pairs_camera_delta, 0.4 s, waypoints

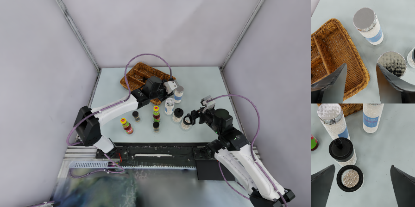R 232 46 722, -39 -53 75, 90 -39 19, 85. L 70 -74 774, 70 -24 68, 45 88 -14, 45. Camera 848, -2 -50 -87

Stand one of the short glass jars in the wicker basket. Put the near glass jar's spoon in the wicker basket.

R: position x=-5 y=+43 z=+8 rotation rx=-0.6 ry=-2.2 rz=-3.4 | L: position x=+53 y=+68 z=-57 rotation rx=-5.3 ry=+20.7 rz=-12.8 grip=+1
